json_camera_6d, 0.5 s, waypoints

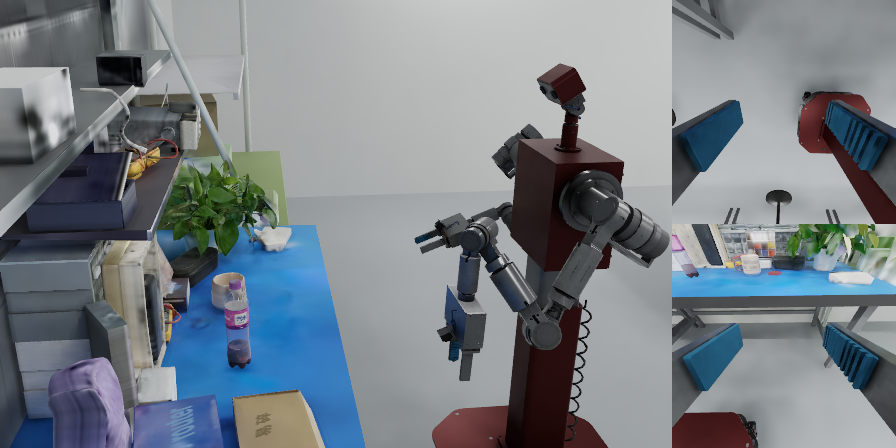R 283 67 2311, -92 39 4, -10 -33 94, 74. L 276 315 1568, -3 94 34, -13 -34 93, 74. Base. Camera 954, 0 -94 -34
{"right": {"position": [0.283, 0.067, 2.311], "rotation": [-0.377, -0.859, -0.346, -0.098, -0.335, 0.937], "gripper": 0.074}, "left": {"position": [0.276, 0.315, 1.568], "rotation": [-0.991, 0.017, -0.133, -0.130, -0.341, 0.931], "gripper": 0.074}, "base": [0.000, 0.000, 0.000]}

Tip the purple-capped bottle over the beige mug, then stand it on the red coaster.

{"right": {"position": [0.283, 0.067, 2.311], "rotation": [-0.375, -0.860, -0.346, -0.098, -0.335, 0.937], "gripper": 0.074}, "left": {"position": [0.276, 0.315, 1.568], "rotation": [-0.991, 0.017, -0.133, -0.130, -0.341, 0.931], "gripper": 0.074}, "base": [0.023, 0.008, 0.031]}
